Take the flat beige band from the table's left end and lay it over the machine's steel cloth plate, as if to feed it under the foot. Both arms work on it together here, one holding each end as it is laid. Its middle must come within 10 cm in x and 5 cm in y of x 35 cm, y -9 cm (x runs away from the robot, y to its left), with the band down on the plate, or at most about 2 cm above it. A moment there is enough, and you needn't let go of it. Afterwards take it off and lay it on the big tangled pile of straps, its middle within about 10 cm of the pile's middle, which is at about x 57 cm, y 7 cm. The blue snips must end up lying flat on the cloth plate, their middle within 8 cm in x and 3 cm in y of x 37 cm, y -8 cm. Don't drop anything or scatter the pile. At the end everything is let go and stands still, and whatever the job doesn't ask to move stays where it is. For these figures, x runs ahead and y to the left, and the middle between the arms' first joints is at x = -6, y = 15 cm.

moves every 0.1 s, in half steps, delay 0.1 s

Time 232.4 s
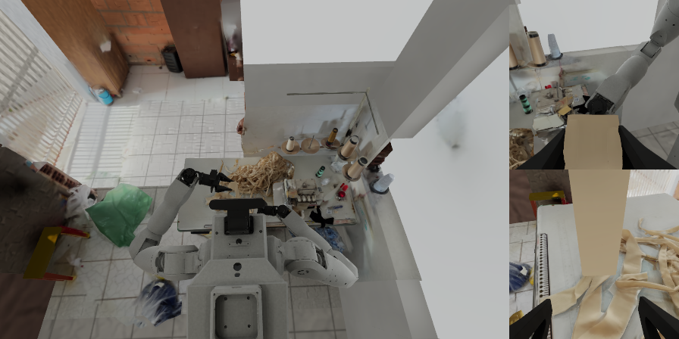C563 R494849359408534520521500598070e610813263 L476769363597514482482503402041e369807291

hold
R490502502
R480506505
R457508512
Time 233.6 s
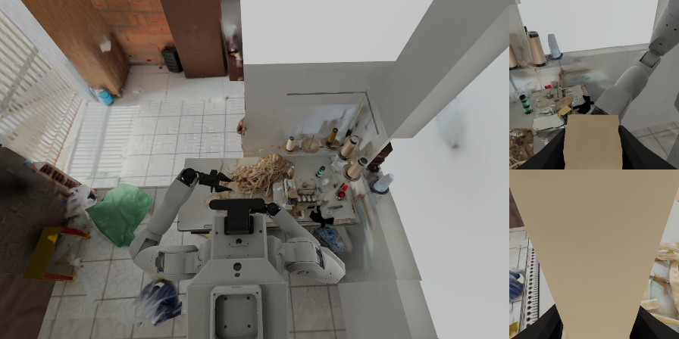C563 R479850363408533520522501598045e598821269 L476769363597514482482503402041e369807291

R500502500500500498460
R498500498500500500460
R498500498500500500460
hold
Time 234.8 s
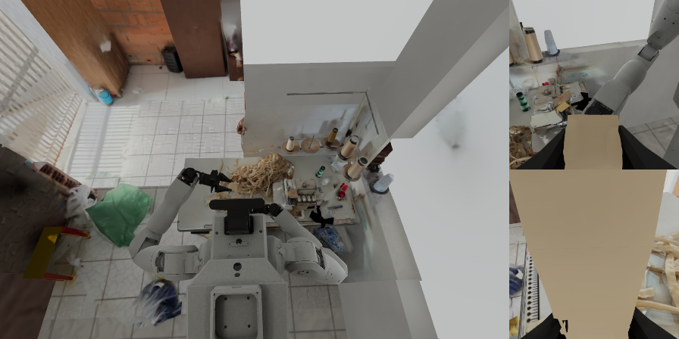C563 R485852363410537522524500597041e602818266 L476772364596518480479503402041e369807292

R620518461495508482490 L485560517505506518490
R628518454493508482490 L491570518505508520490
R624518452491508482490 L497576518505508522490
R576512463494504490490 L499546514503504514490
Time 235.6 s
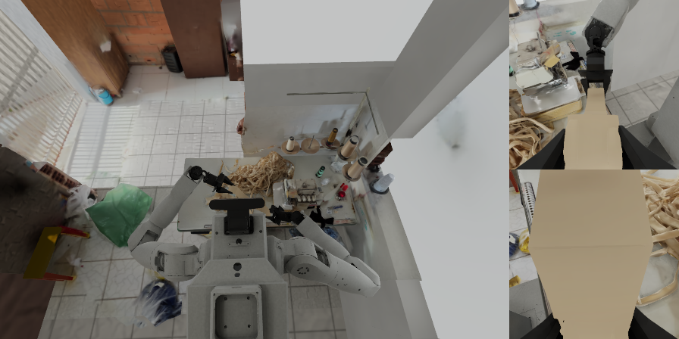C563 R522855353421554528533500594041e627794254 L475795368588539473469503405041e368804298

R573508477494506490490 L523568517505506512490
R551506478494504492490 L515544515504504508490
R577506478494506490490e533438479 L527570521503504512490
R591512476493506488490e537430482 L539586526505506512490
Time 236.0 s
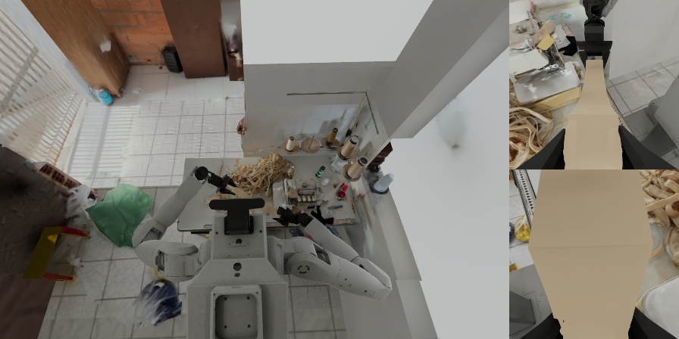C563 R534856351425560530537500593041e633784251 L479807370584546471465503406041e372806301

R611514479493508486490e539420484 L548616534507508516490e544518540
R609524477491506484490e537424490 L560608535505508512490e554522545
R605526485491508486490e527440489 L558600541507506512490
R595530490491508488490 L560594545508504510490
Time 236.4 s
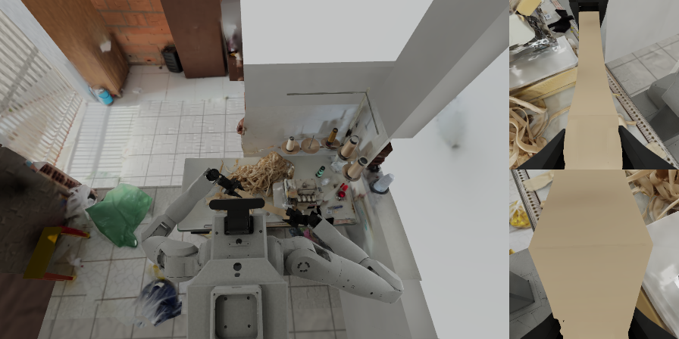C563 R551857349432566531541499591041e639774249 L488829375577555467459502409041e380810308

R578530492490506490490 L562594539506504510490
R558524495492504494490 L557584531506504508490
R552516504496504494490e487514475 L551572528506502506490
R542514504496502496490e479526471 L539554524504502506490
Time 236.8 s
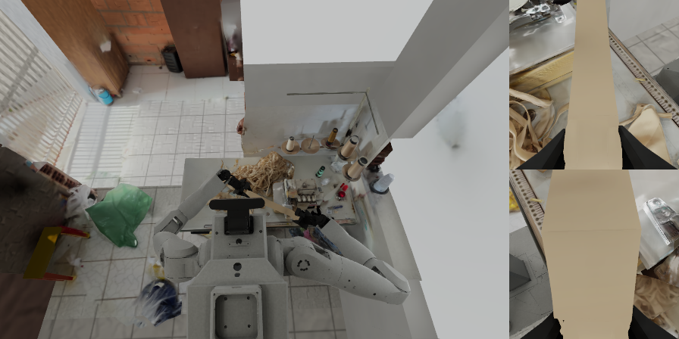C563 R568862349438573530543500590041e640769247 L500849381571562467456503410041e393814315

R532512503498506498490 L533544520
R518510499 L521528515
R514504503498500498490 L514520511502500502490
R508502502e485520485 L506510504
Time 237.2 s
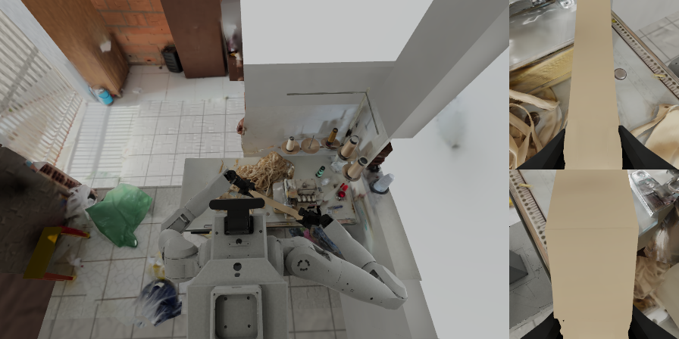C563 R572864350440574531546500589041e638772243 L504855384570563467455503411041e398816318

Re485520483 L502504504
R500498506 L500502504
hold
hold
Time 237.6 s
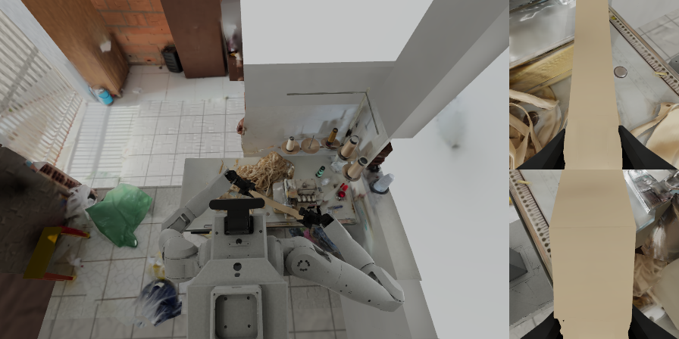C563 R572864350440574530545500589041e636774242 L504856384569564466454503411041e399816318

hold
hold
hold
R492494498 L490494496
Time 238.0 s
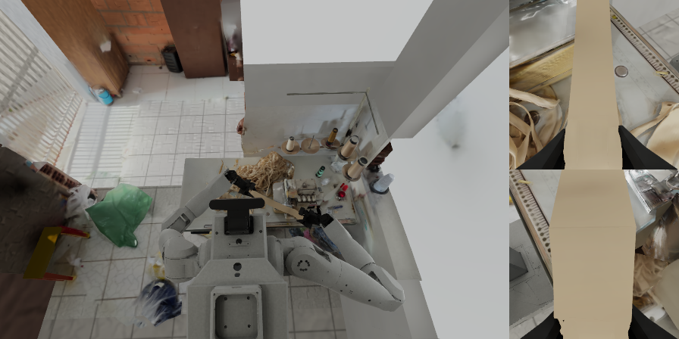C563 R572864350440574530545500589041e636774242 L504856384569564467455503411041e398816318

R484488493 L482488491502498502490
R465472486500498496490e481514473 L461470476502496504490
R443456479498494496490e477520467 L435462469504494506490
R413450478498492498490 L408466456502490506490
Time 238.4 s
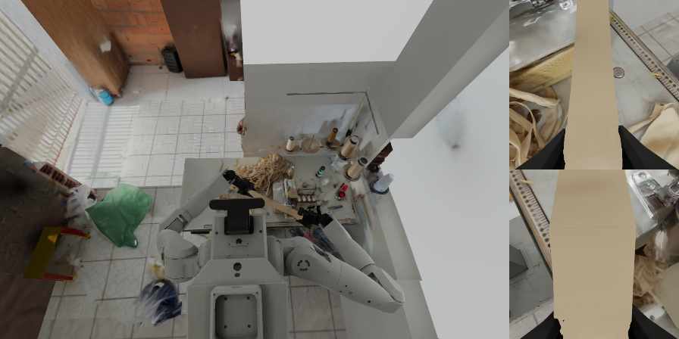C563 R570861349443576530545499589041e636774241 L501851382569566469456505410041e394815316

R441472485498494498490 L429486467500492504490
R436470493500490496490 L422490462498492504490
R464478506502494494490e488524503 L449496472498494504490
R436478505500488494490e489536522 L430490461500492504490
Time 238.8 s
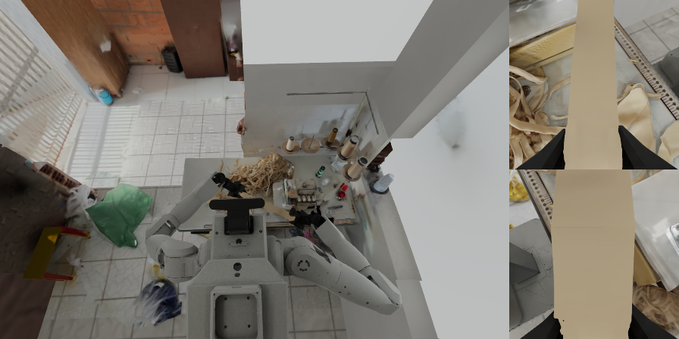C563 R557856345443578525541501591041e634777240 L487846377569568474461505408041e381811308

R452484506502494498490 L439502477500492504490
R430482505500488496490 L419498466498490502490
R457482510502490496490 L437504473498492502490
R431480511500488494490 L426500461498490504490
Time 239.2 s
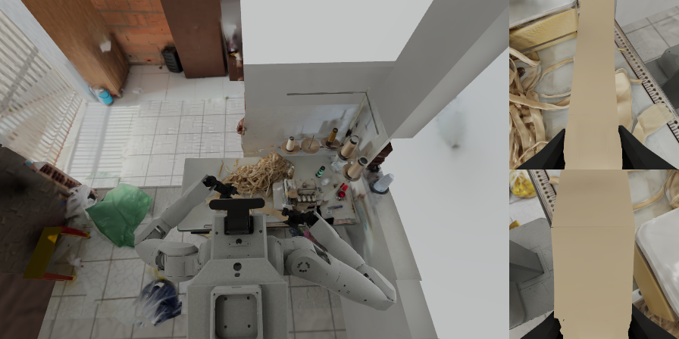C563 R547854344443580521536501593041e632782243 L475844373570569479467505406041e371806299

R455480514502492496490 L445502473498492504490
R432478509502488496490 L430496465498490502490
R455480510502492496490 L445502475498494502490
R439478511502488496490e488534547 L435498467498492502490
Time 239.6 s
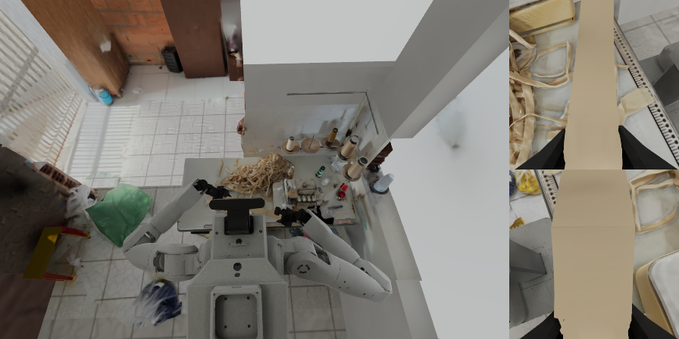C563 R537852345444581517531501595041e632787251 L464843369570569484473505404041e361800291

R433476519502488494490 L419500468498490504490e451456442
R425474525500486492490 L417496472498488504490e451452440
R424468539502486492490e472556591 L419506476496488506490
R433468555502486490490e469554605 L438510493498490504490
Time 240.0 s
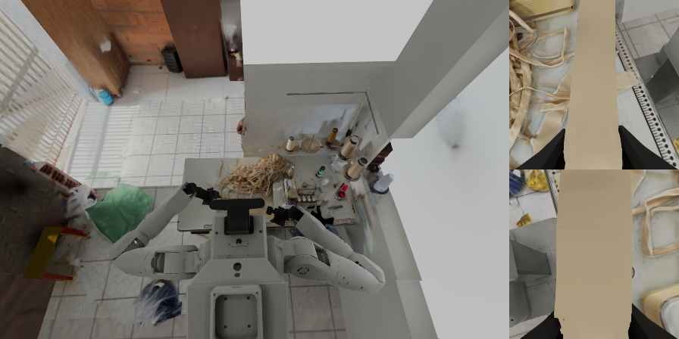C563 R527850345446583512524501597041e630793259 L450841365570570489479505402041e353792282

R439466567503484488490e467552619 L448504508500490504490
R450464586501484486490e466546633 L463504530500490504490
R459464602501484486490e465540645 L474502541498490504490
R476464627501486482490e465530661 L489506560498490504490
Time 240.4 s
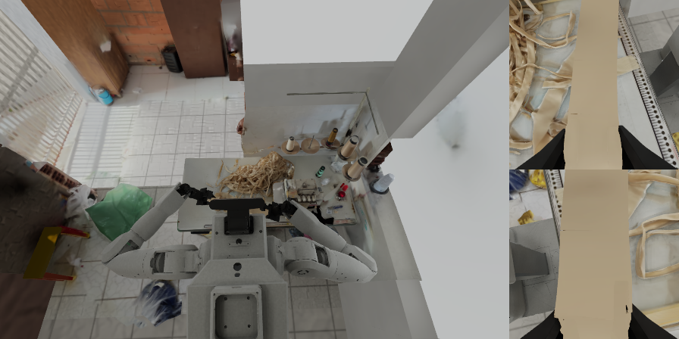C563 R520846351448585509518501598041e626798271 L442841368570571493486504401041e350788280

R487460652501486480490e464518675 L501504574500490502490
R500454682501484478490e461506696 L514504595502492502490
R510448711501484474490e456494716 L519504603502492502490
R519444735501484472490e449482732 L525500613502490502490
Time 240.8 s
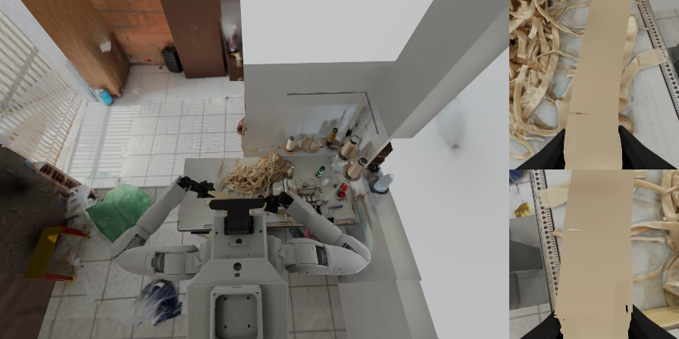C563 R519845362452588506513500599041e623801284 L442844382568573496491503400041e356794288

R524438759501482470490e439472745 L525498613502490500490
R529432782501480468490e430460759 L525498611502492500490
R534424802502480464490e419448771 L525500609500492500490
R538420812500478464490e411434774 L523500601500492502490
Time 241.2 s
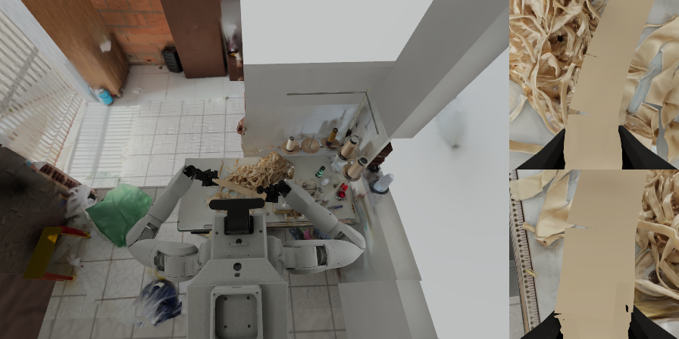C563 R520844377458591504509500600041e620801298 L446845403567574501497504400041e367801302

R541414822500478462490e403422778 L522500597502490502490
R545418820500478460490e400414770 L522508583502492500490e557516559
R547422819500480460490e396408763 L523518573500494500490e558516553
R550436803500480460490e397408746 L528536553
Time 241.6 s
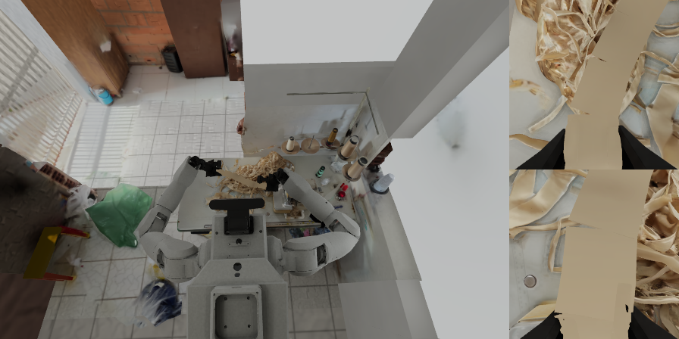C563 R522842394463593502505500600041e616800313 L449847421566575506503505400041e377804315

R551448787500482462490e397410728 L528550541498498500490
R550466755500484464490e407418698 L525558527
R548484720502486466490e416426668 L523566517
R544496680501488470490e430436637 L520560505
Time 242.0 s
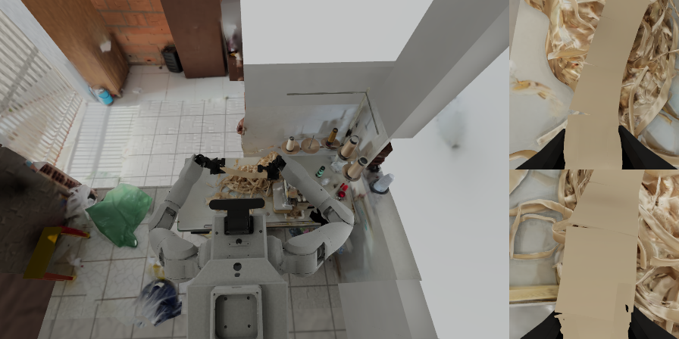C563 R525842413471596500500500600041e609796329 L453857428566575506504505400041e386807321

R540506640501492476490e445448604 L516554501
R531504602501494482490e461460574 L512536499
R521502563503498488490e476474545 L508524498
R505494526 L504512496
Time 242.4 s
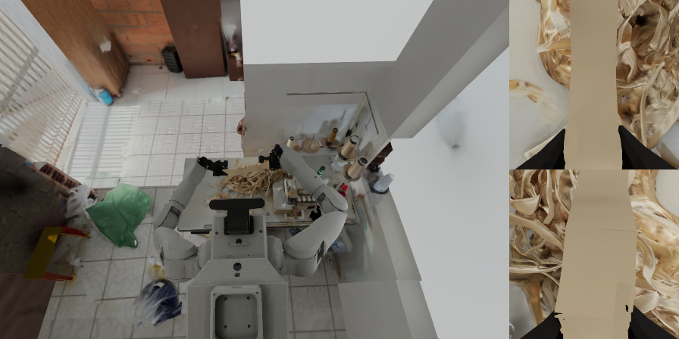C563 R530845431482598499496500600041e603790342 L455865429566575506505505400041e390809323

R494496500 L500508496
R498504496498498500527 L500504496500498500528
R498502498500498500527 L500504496500498500528
R500500500500500500526 L498506494498500500526
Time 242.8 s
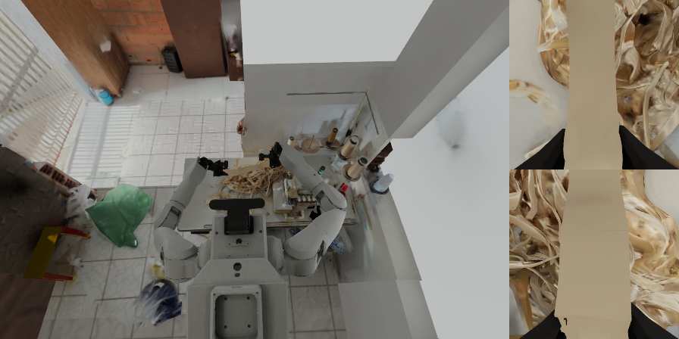C563 R531844433483598500496499600051e601788344 L456866430566575507505505400051e391809323

R500500500500500500507 L498506494498500500507
L500502498
hold
hold
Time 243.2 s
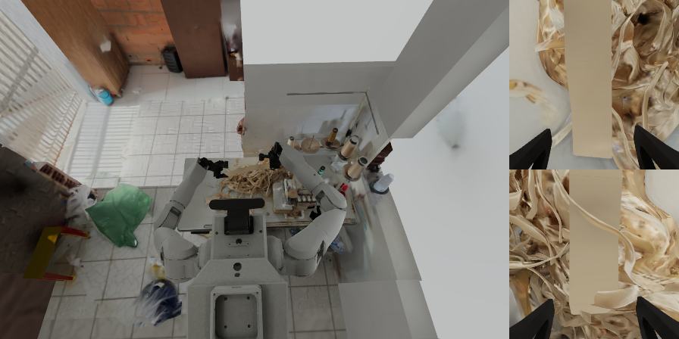C563 R531844433483598500496499600067e602789344 L456867429566575507505505400067e391809322

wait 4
R500488496500504506500 L498488500
R498474494501508512500 L496474500
R498444490503516524500 L488444497
R503422486504522534500 L476420495
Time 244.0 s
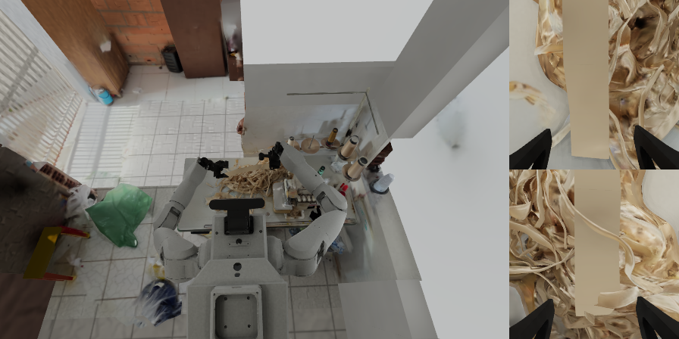C563 R529840432476597501500499600067e603789342 L456864428566575507505504400067e389809322

R507414480504524536500 L459412486
R511424474502524534500 L447418478
R514442465501522532500 L449436474
R520452461501520528500 L455454472
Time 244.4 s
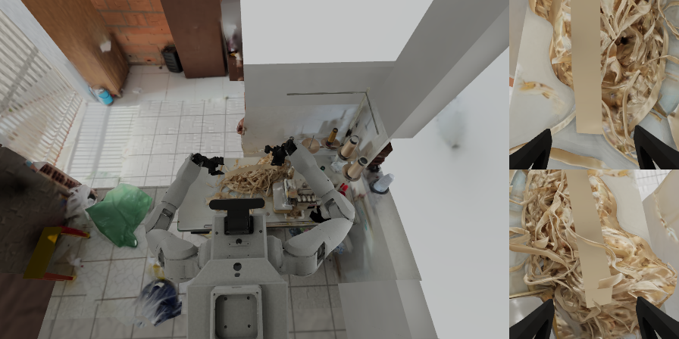C563 R530822431453588511518497598067e611791332 L449847426566575508505505400067e381805319

R530466453501518522500 L471474479
R540474452501518520500 L481484485
R557488447501516516500 L494492492
R567496441501516512500 L500496496
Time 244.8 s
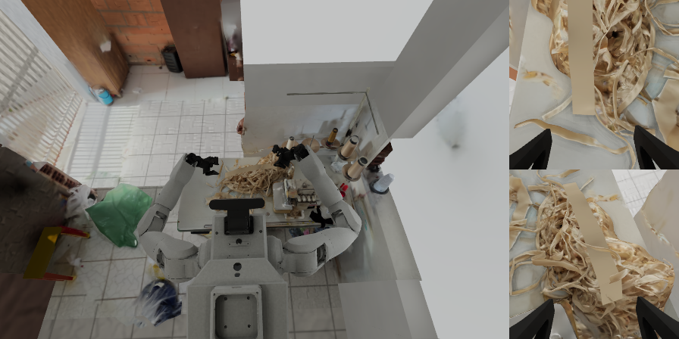C563 R537812423440577521531499595067e618794318 L444842423565575507506505400067e375802315

R585506426504516510500e568484381
R604508413504518510500e577472357
R627508398506522510500e582460332
R647506385506526510500e581450304
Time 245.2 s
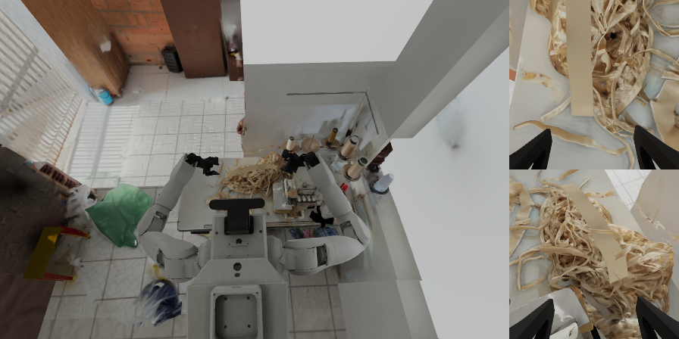C563 R547812416438574526538499592067e625794305 L444842422565575507506505400067e375802315

R666504367507530512500e575448273
R687502350507534514500e560452242
R710500333509538516500e541460216
R718498328509538516500e525466207
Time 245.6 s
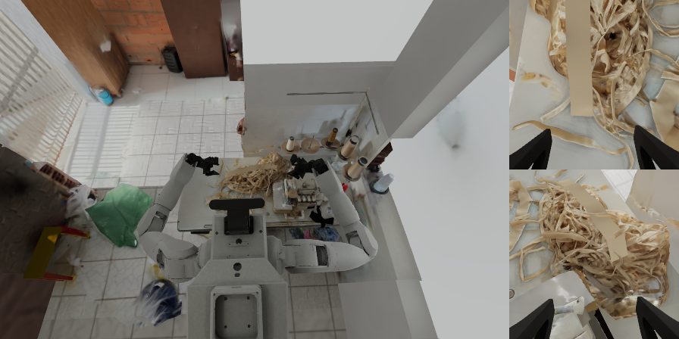C563 R557812409437571531544500590067e629792293 L444842422566575507505505400067e375802315

R714498330509538516500e517468214
R730500320509540514500e504468206
R745500313511540515500e490470201
R755510310510538510500e481470207
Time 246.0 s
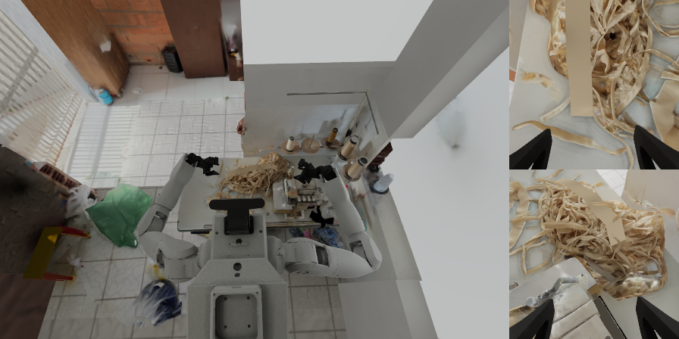C563 R566812403436568536549500587067e631793280 L444842422566575507505505400067e375802315

R767520306508534506500e475470215
R777532309506528500500e474464235
R781546311504522496500e475464257
R783564321501512488496e482458289
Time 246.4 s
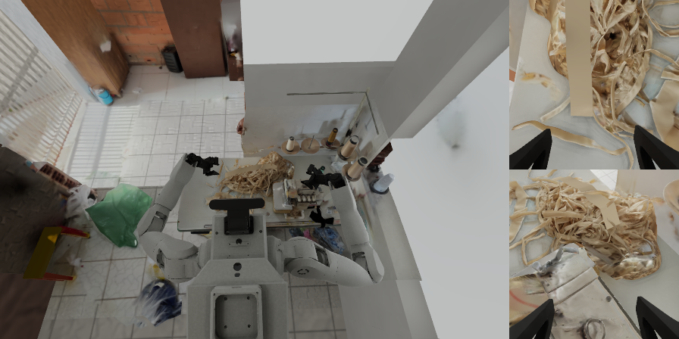C563 R577813395436565541554500584067e630793267 L444842422566575507505505400067e375802315

R780582331497504482500e488456323
R771602348493492474494e502450366
R758622370489484467500e514446411
R737644397486470459494e534438466
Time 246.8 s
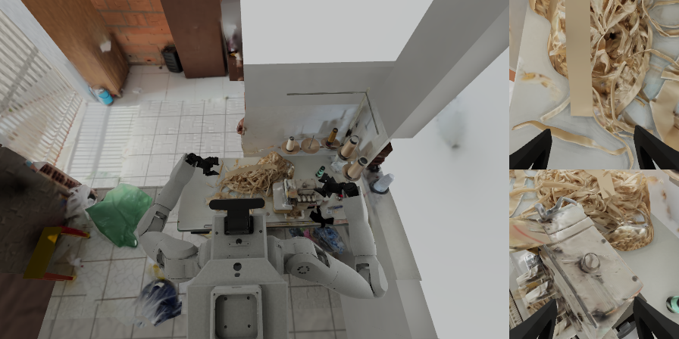C563 R602821382439568540551495586060e631789255 L444842422566575507505505400067e375802315

R699654429480460455500e549432520
R647638471480456455493e559430569
R602604509486454461495
R591580524490456465494e543446602
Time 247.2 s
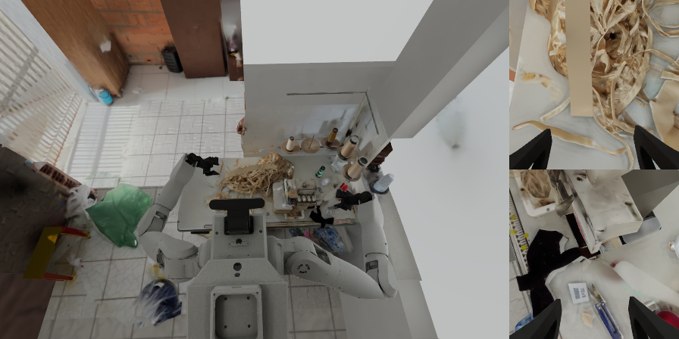C563 R629848371449584519529497595053e637780256 L444842422566575507505505400067e375802315

R583564526493466470500e530462589
R565540523497478478500e517478563
R549530520497482484500
R543532520499484484500
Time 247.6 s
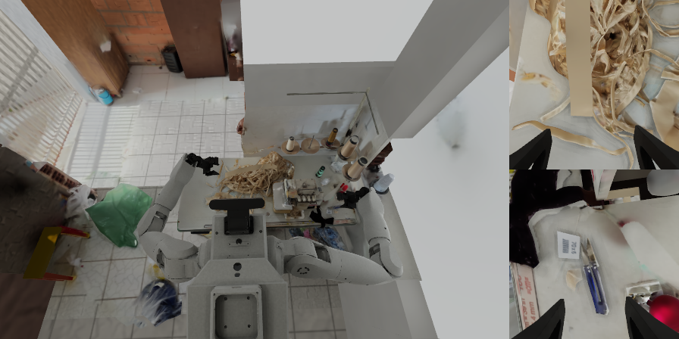C563 R642861372462592503507499600049e642774270 L444842422566575507505505400067e375802315

R535526518499488488500
R523510519500492492500
R511498517
R504498508
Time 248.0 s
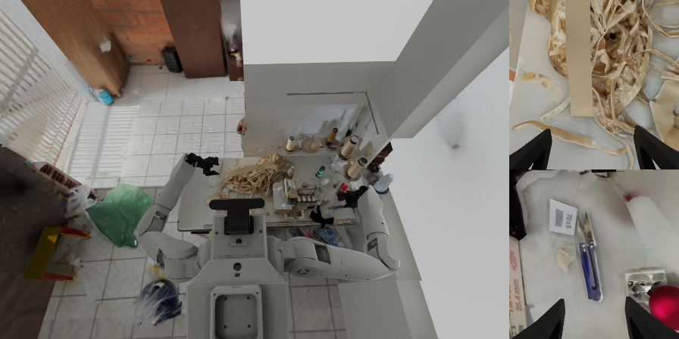C563 R647866374469595499500501600049e642775276 L444842422566575507505505400067e375802315

hold
hold
hold
R500510496500496500494
R496520494500494500494
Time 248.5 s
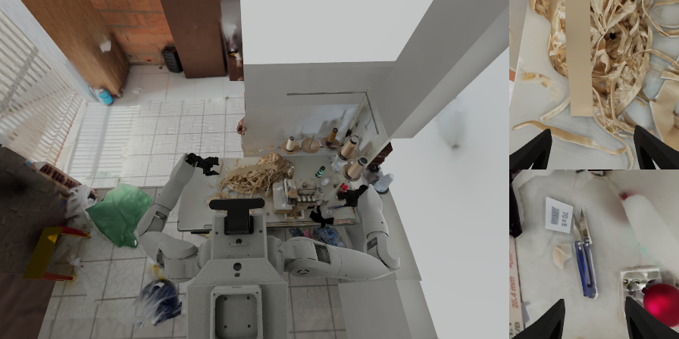C563 R647866375469595499499500600048e641776277 L444842422566575507505505400067e375802315

R491542488500488500490
R485560487502484502494
R486560493502490502495
R490550500
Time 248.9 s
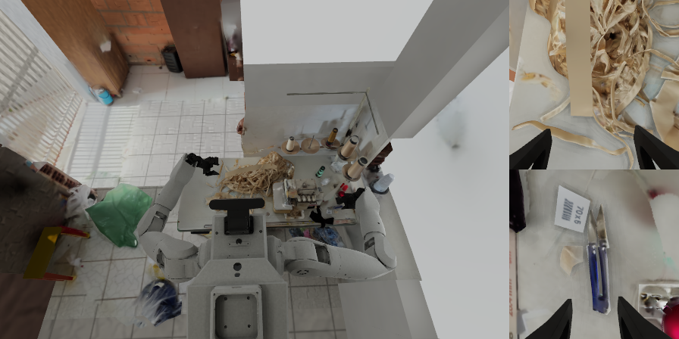C563 R646875371470595495490501599037e640779277 L444842422566575507505505400067e375802315

R496528508
R498518508
R498510504502500500464
R498502506502500500464
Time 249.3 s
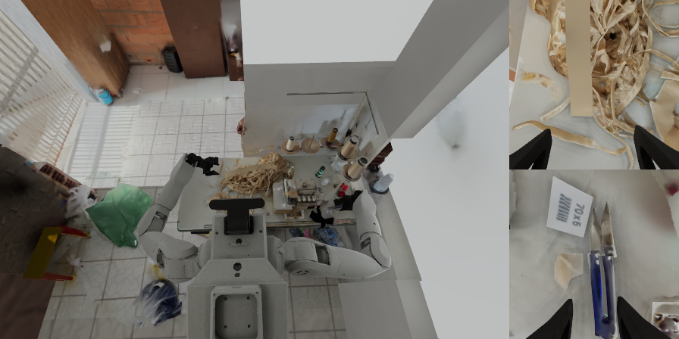C563 R646880371470595496489501599029e637784278 L444842422566575507505505400067e375802315

R498500504502500502478
R498500504502500502482
R500500504500500500482
R498500504500500500482
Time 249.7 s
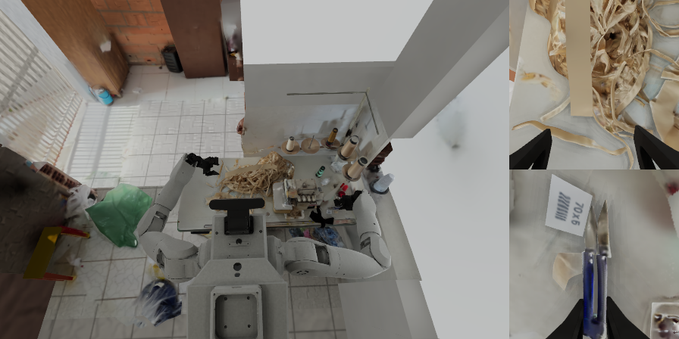C563 R646880372469595496489500599018e637784278 L444842422566575507505505400067e375802315

R498500504
hold
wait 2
R500486500500500500507
R500472500
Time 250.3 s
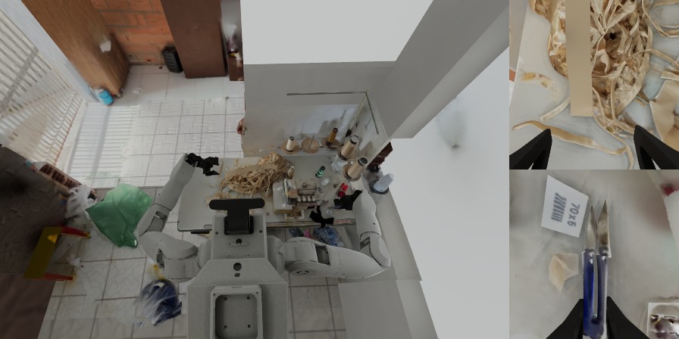C563 R646880372469595497489500599018e637784278 L444842422566575507505505400067e375802315

R497458488500504502500
R499462486
R499464476498504500500
R495474478
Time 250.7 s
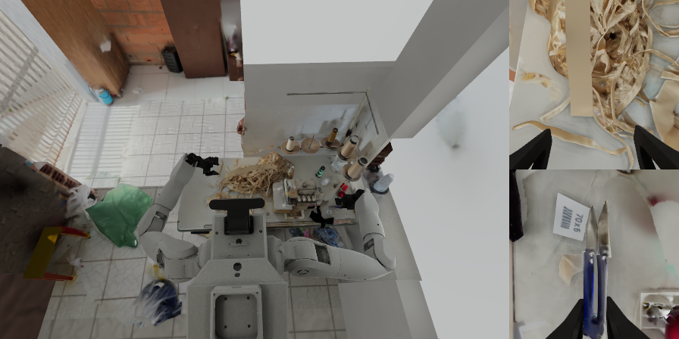C563 R645873371468595498492499600018e640779275 L444842422566575507505505400067e375802315

R489476473498504502500
R489482467498506504500
R489482467500508504500
R490486463498508502500
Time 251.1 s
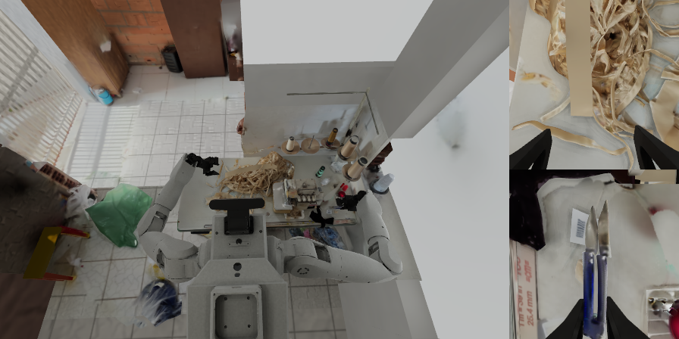C563 R644868368466594500496499600018e642773270 L444842422566575507505505400067e375802315

R482478453498510504500
R469466440498516508500
R457456432500524510500e477516395
R433456425499530514500e454546372
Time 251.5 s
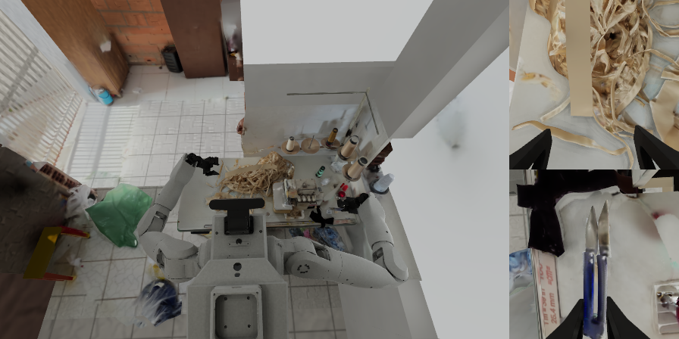C563 R642862363465594503503498600018e643770263 L444842422566575507505505400067e375802315

R414464414499536518500e433568357
R392474419501542518500e415582356
R379472434505546518500e398590361
R352470451509552518500e376602364
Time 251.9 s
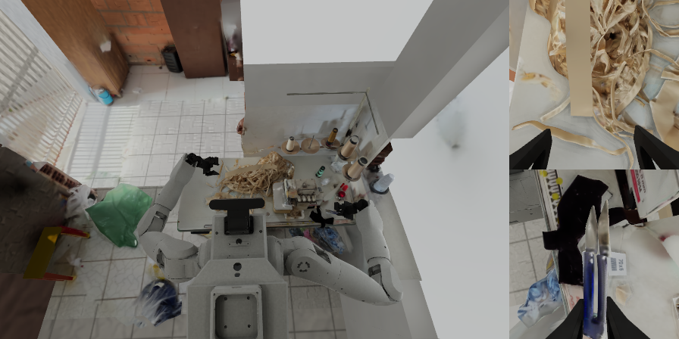C563 R631858354459591510519498598018e636778247 L444842422566575507505505400067e375802315

R326468460513558521500e352612363
R303470463515566523500e324618362
R283468466517572525500e294622358
R265464467519578527500e262622357
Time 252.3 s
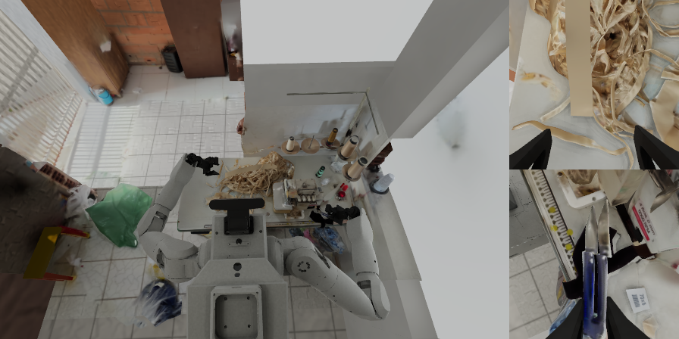C563 R614856350456587521538497593018e623788233 L444842422566575507505505400067e375802315

R249460468521584527500e226620355
R231456470521590529500e188614356
R215452469523596531500e146602356
R209448477523604531500e112590366
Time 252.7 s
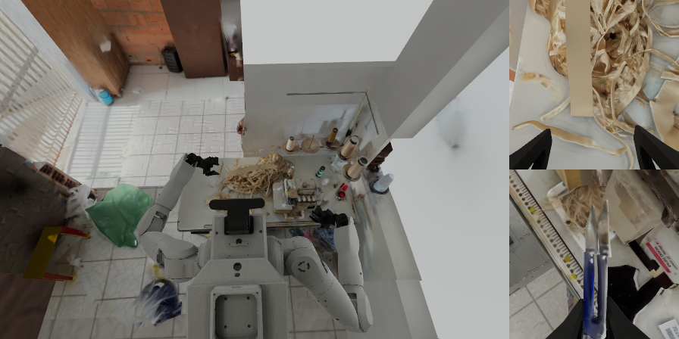C563 R596855347456583534555496583018e606798222 L444842422566575507505505400067e375802315

R204442484523610531500e079574375
R212438503523618529500e062562398
R217434523523624527500e047550421
R229432556521636523500e035548459
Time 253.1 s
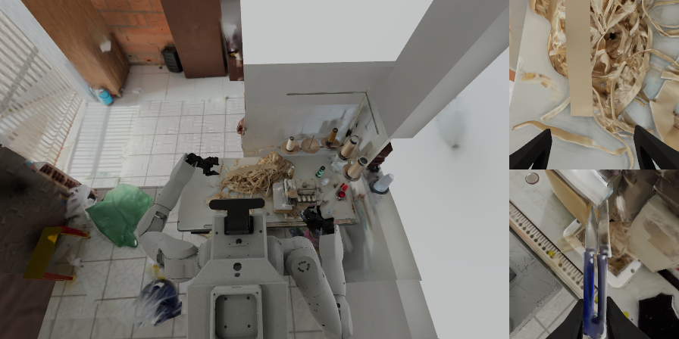C563 R578857345459579546570496571018e586805213 L444842422566575507505505400067e375802315

R240430584519644521500e026544498
R274426584517632519500e085534507 Le500500500
R297430615515630515500e107544548
R327428606511614513500e169538551 Le500500500
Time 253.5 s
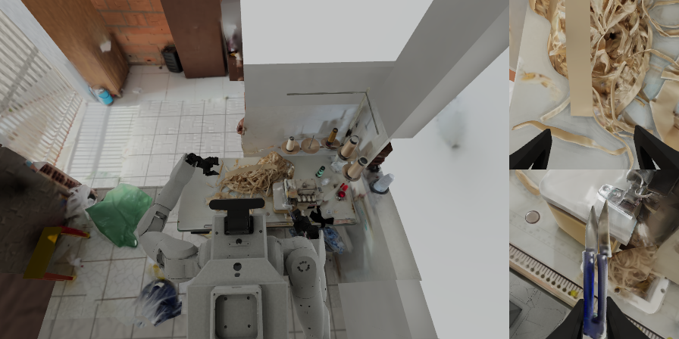C563 R563858347468575558586496552018e563810209 L444842422566575507505505400067e375802315

R356430593509598512500e231530550 Le500500500
R375440612508594510500e254538581
R403456614504578508500e307542595
R429474615502560506500e359548604
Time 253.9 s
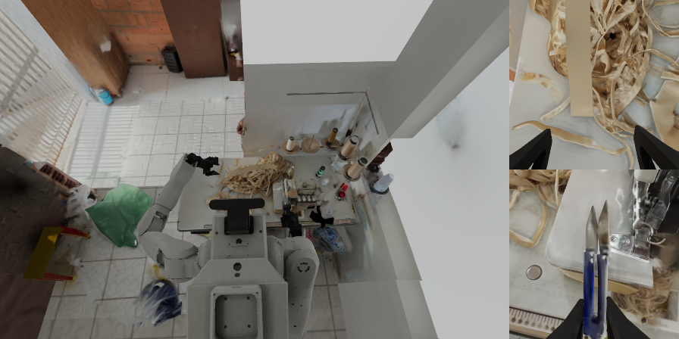C563 R548855358491572569599497516018e538815214 L444842422566575507505505400067e375802315

R450494590502538506500e420538582
R473512557502518504500e478526549
R497524518
R512524497
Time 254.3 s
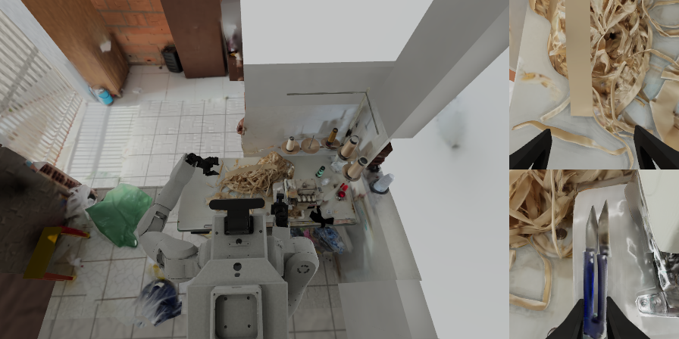C563 R541853371500570571600501499018e525820225 L444842422566575507505505400067e375802315

R506514494e526502493
R502512494e524502493
R502514492
R502514492
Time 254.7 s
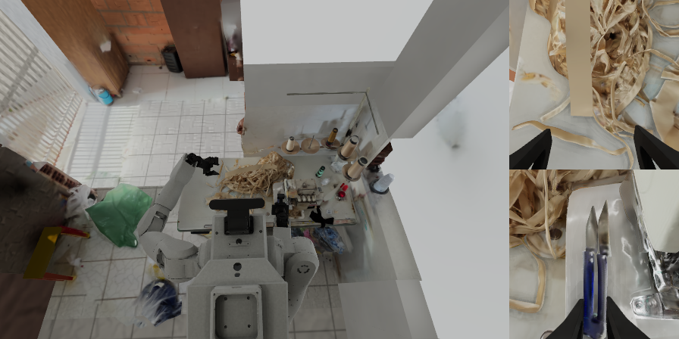C563 R542854371501569572600500499018e529821224 L444842422566575507505505400067e375802315

R500512492
R500512492
R500512492
R500510494
R500510494498500500515
R500510494498500500515
